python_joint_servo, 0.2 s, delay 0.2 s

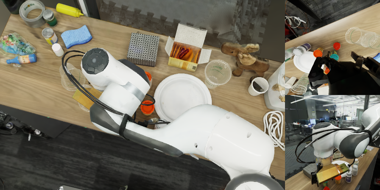R joints -43 71 73 -117 -86 112 91, 530 235 107, 7 -2 -100, 35 94 0, 81. Camera 259 62 1082, 28 8 -96, 26 -97 0
arm.servo_j([-0.749, 1.248, 1.281, -2.044, -1.495, 1.956, 1.591])
arm.gripper.move(0.081)

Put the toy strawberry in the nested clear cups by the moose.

arm.servo_j([-0.743, 1.293, 1.277, -1.988, -1.432, 1.932, 1.510])
arm.gripper.move(0.082)
